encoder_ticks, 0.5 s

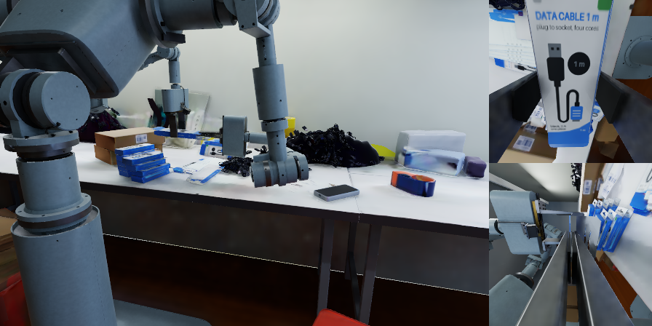R joints -43 82 -109 86 -78 72 -8, 414 -75 189, -1 100 4, 2 4 -100, 0. L joints -23 96 -17 -87 -65 107 4, 414 33 186, 1 0 -100, -100 -1 -1, 62. Camera -647 -542 382, 93 26 -26, 27 -96 0
1561,2977,802,3026,1164,2867,1962,0,1786,3139,1853,1054,1309,3264,2090,62

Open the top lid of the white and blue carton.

1563,2978,794,3059,1152,2852,1999,0,1787,3136,1852,1054,1307,3263,2089,48
